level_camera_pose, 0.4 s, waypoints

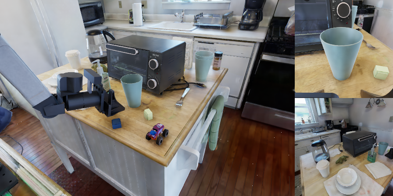R -141 384 549, 76 27 60, 62 0 -78, 74. Camera 423, -3 54 84, 100 5 0
R465596387576527560562500422074

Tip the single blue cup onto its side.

R479598400576525560562500421074
